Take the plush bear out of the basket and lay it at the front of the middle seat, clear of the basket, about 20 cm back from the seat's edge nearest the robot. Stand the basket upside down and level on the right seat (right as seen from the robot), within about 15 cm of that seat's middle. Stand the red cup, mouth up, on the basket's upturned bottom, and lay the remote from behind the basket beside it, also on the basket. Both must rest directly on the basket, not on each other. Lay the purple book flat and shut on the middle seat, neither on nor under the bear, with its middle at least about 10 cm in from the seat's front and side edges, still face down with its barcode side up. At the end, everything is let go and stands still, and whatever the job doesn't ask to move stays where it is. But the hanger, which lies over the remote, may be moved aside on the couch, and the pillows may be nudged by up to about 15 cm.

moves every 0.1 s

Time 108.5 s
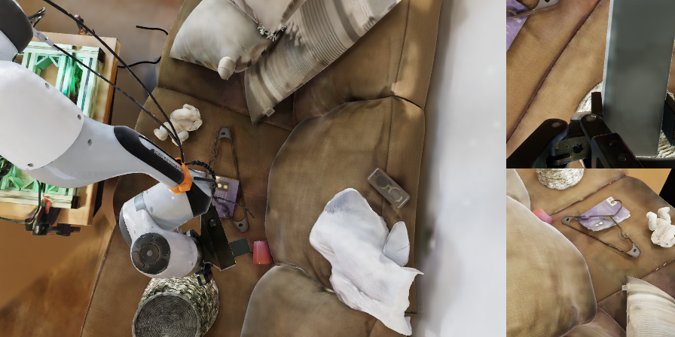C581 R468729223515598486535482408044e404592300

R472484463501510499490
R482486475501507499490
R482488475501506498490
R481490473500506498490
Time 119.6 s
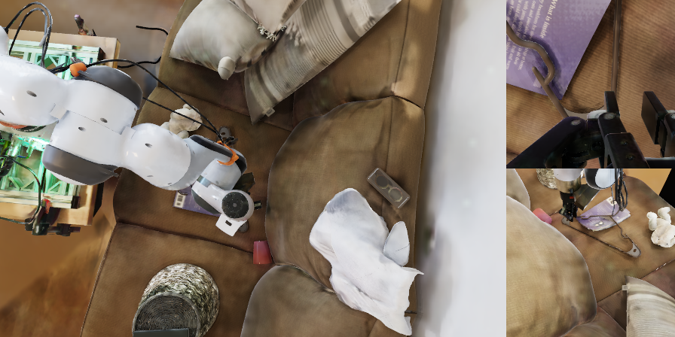C581 R492797261504600501598496519024e429641292

R496501500
R497500499
R497500499
R498499499
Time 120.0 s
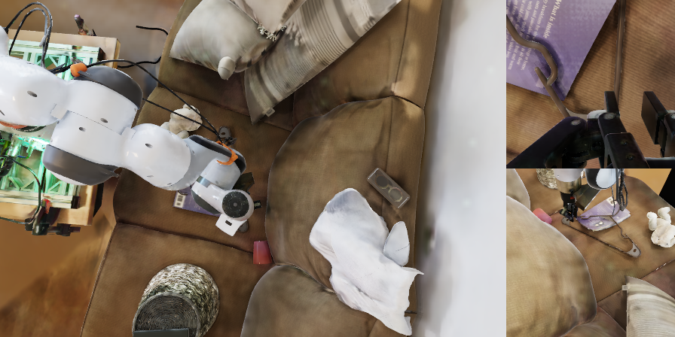C581 R491797261503600501598497520024e429642292

hold
hold
hold
hold
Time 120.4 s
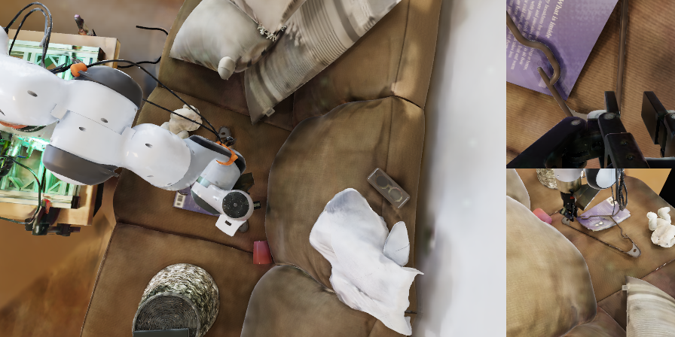C581 R491797261503600501598497519024e429642292

hold
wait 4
R500508500
R501517499
R502531498
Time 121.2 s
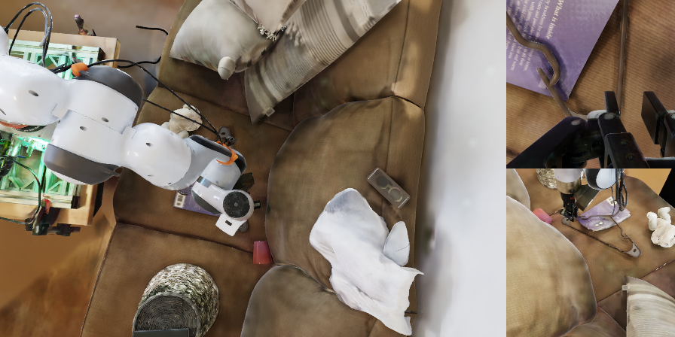C581 R491798261502600501598498519024e429643293

R504544497
R505549497
R505550497
R506541496
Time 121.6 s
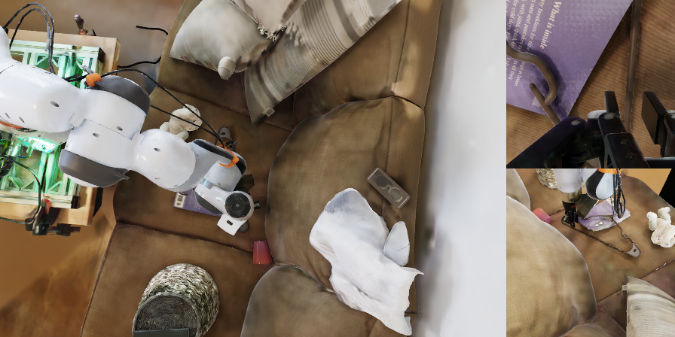C581 R491809262502600501598498519024e429653292

R506532496
R506523496
R506518497
R504513497
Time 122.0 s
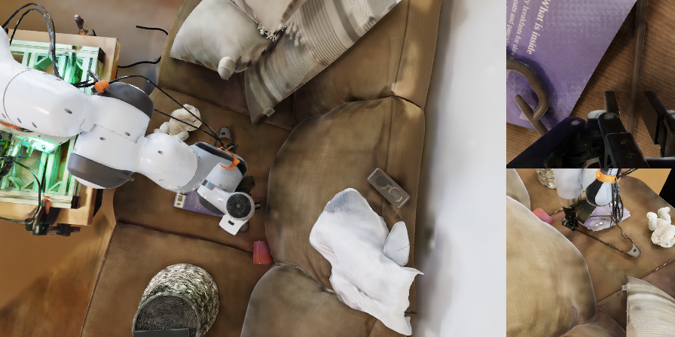C581 R492815261502600501598498519024e429659292

R503511498
R502509498
R501509498
R501509498500500499476
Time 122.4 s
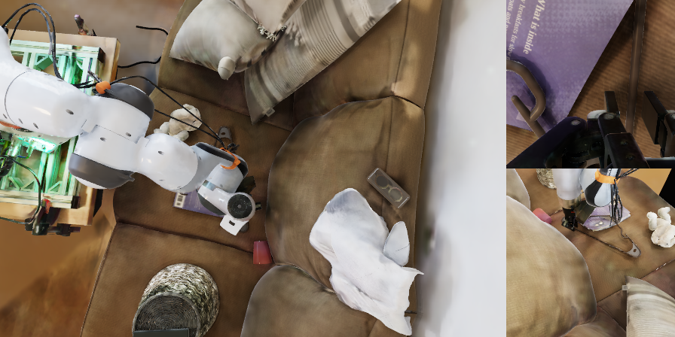C581 R492815261502600501598498520023e429660292

R501509498500500498476
R501509498500500499478
R499510499500500499489
R498509499500500499494
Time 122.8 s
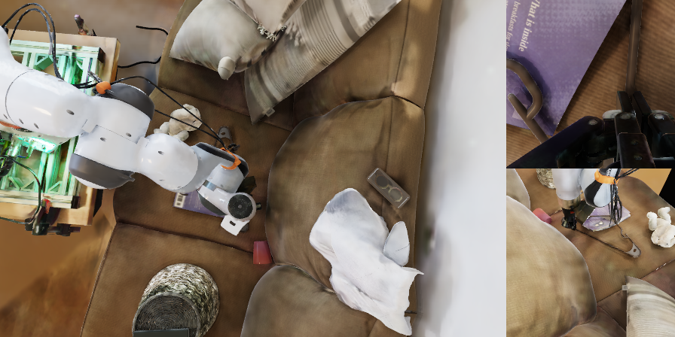C581 R493815261502600501598498520006e429661293

R498509499500500499494
R498508499500500499494
R498508499
R498508499
R498508499
R498508499
R502505500
R507502501
R511493503
R516485506
R518477509
R517470512
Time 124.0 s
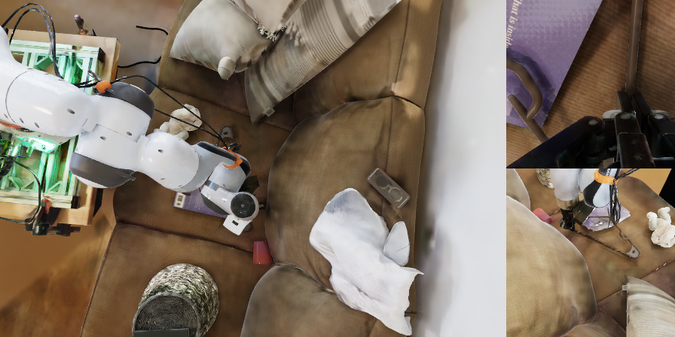C581 R496813262503600500598497520006e429660293

R511469513
R504471511
R497477508
R492483506
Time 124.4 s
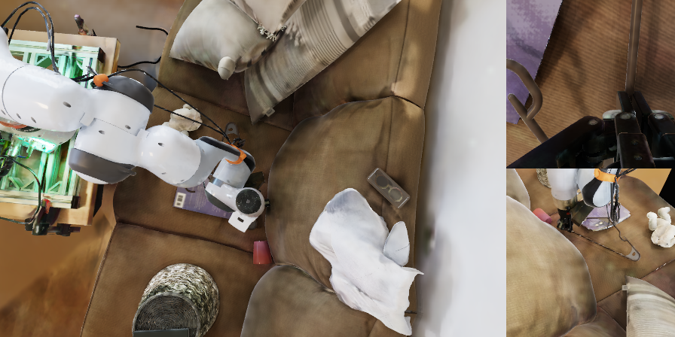C581 R501809264505600500598495520006e430657295

R490487505
R490489504
R491490504
R492493504
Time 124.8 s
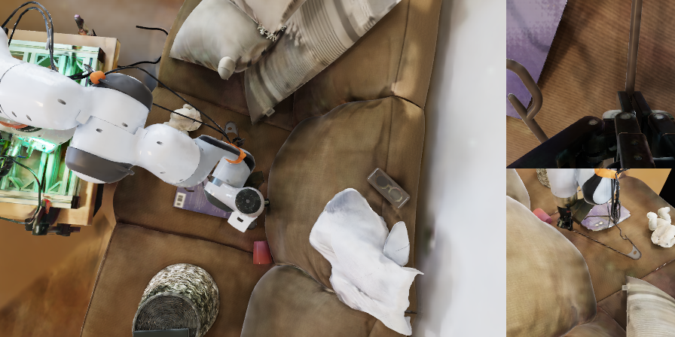C581 R500806264504600500598496520006e430654295

R493497504
R495501503
R497502501
R500503500
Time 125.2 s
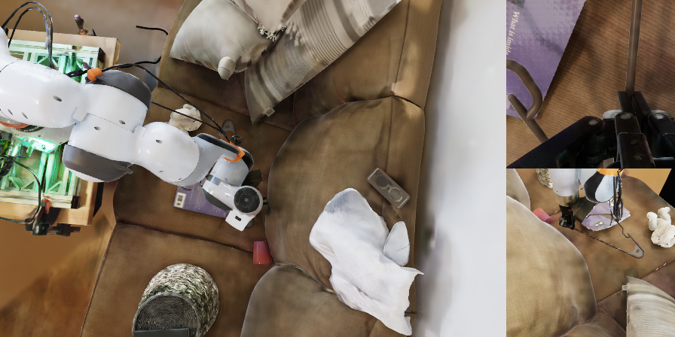C581 R498805265502600501598497520006e430652295

R502502499
R503502499
R503502499
R503502499
R503502499
R503502499
R503502499
R503502499
R503502499
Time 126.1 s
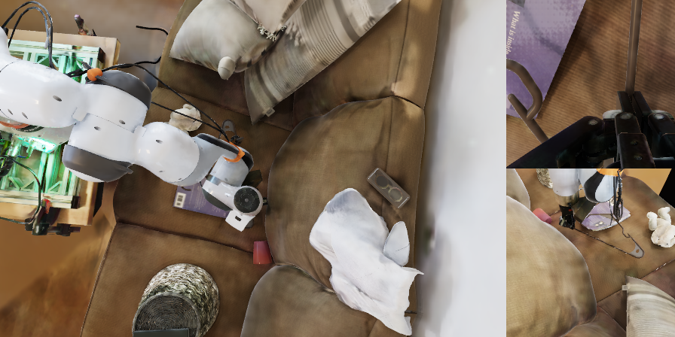C581 R498805265503600501598497520006e430652295

R502502499
R501502500
R501503500
R500503500
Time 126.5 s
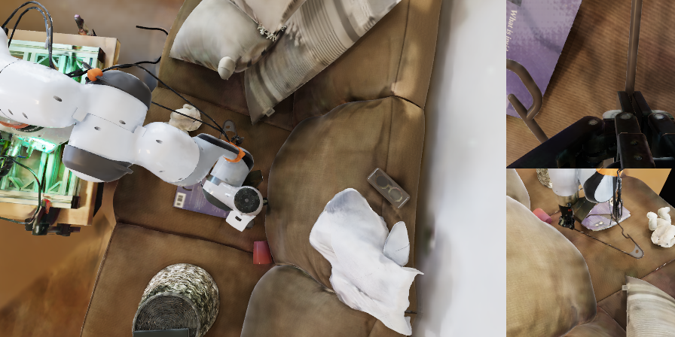C581 R498805265503600501598497519006e430652295

R500502500
hold
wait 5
R501498511500499500494
R502497523500497500495
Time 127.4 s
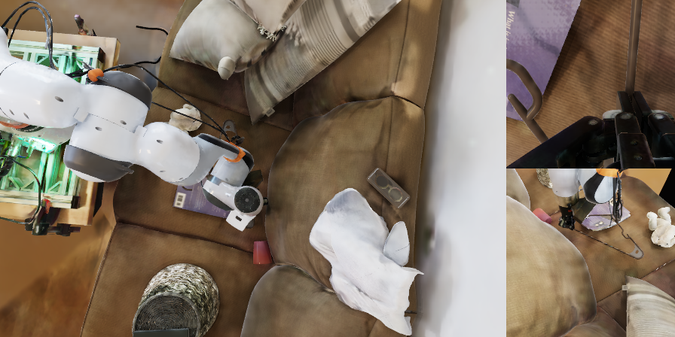C581 R499805265503600501598497520006e430653296

R503495537501495499494
R502493546501494499494
R499491545501495499495
R498489546501495499494
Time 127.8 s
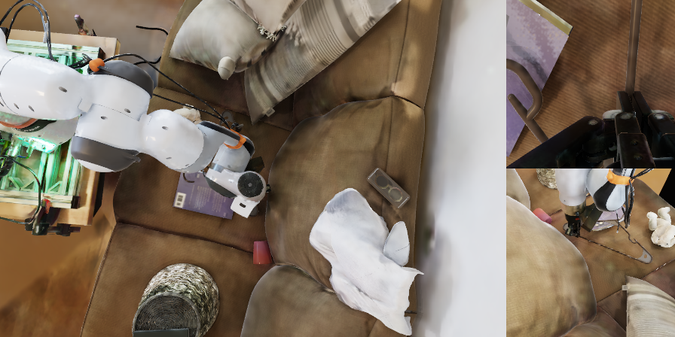C581 R501806277504600502596496526006e432652301

R497487546502495498495
R496487539502496498494
R496491541502497497495
R497496542503497495494
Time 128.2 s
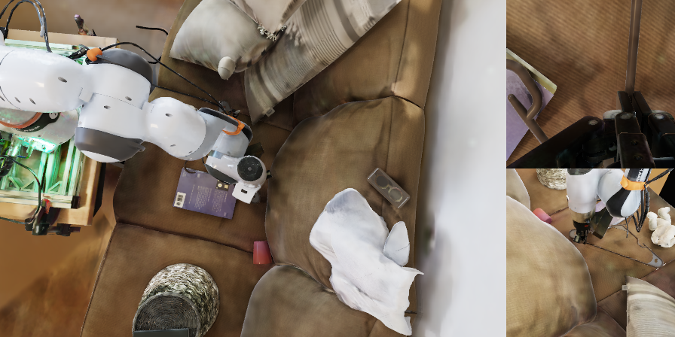C581 R502806289506600503595494531006e433651305

R496497534502498496495
R497502533503498495495
R498505529503498494495
R499507528503498493494
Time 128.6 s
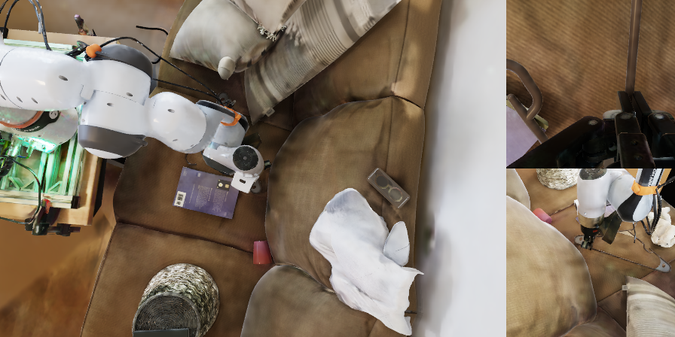C581 R503807298510599505594489533006e433651307

R498507522502498495495
R498510518502498496494
R499510513502498496495
R500511511502498496495
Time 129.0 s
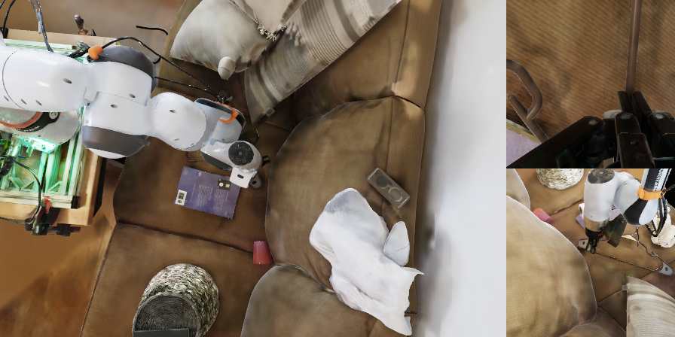C581 R503810302514599506593485534006e433653307

R500511511502498497494
R501512511503498497494
R501512509503498498494
R502512506502498498494
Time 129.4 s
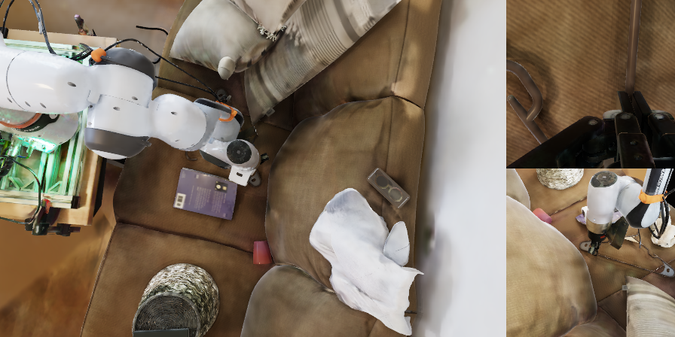C581 R502813304514599507593484534006e433656307

R504509502502499497494
R505508502502499497494
R504506502502499497528
R504505502501498497528
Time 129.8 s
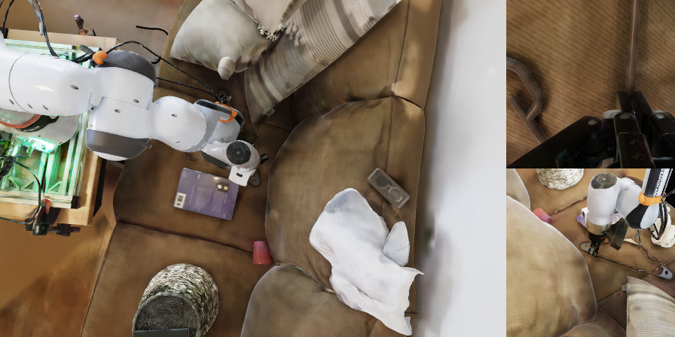C581 R502814305515599507592483534012e433658307

R504504502501498498527
R503503502501498498517
R499504500501499499508
R496505499
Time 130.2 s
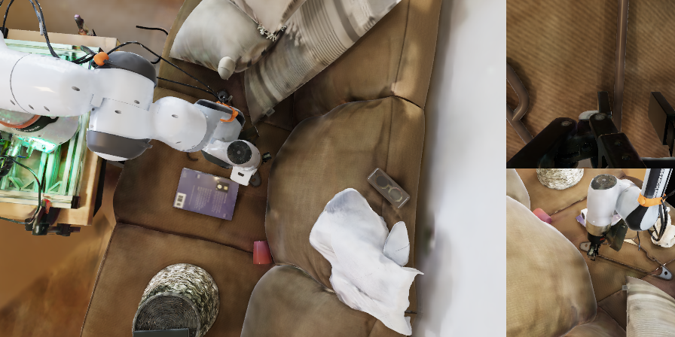C581 R504814305517598508592482535034e433658307

R496505499
R496504499
R496504499
R496504499
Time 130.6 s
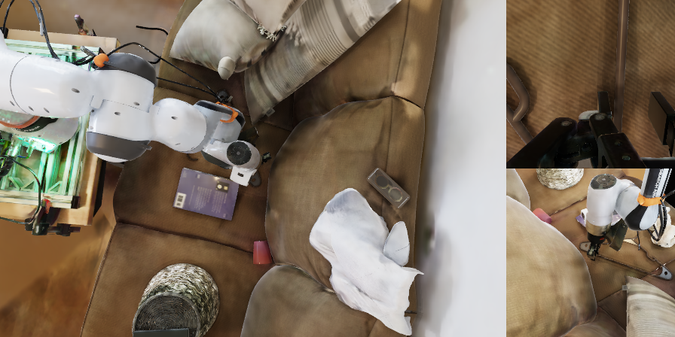C581 R504814305517598508592481534034e433658306

R496504499
R496504499
R496504499
R496504499
R496504499
R496504499
R496504499
R496504499
R496504499
R496504499
R494490498
R491476497
R487456492
R483436488
R481430476500502498540
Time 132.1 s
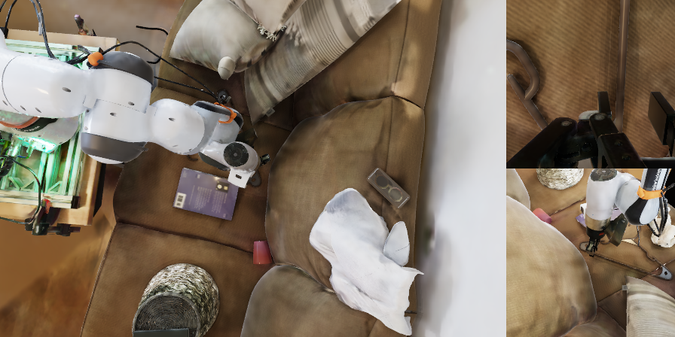C581 R503808302518598507592480534035e433652304

R478429466500503497540
R476443460500505496540
R475457458499505496531
R477468460499505496522
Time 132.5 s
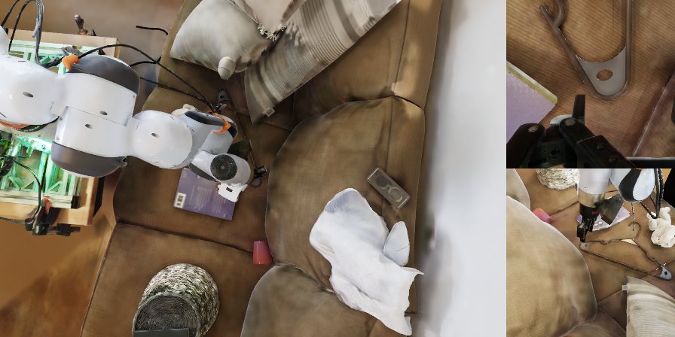C581 R499795287523597505593477528071e429640295

R483476475500503497512
R487478476500503496500
R490477473500504495500
R490475466499505494500
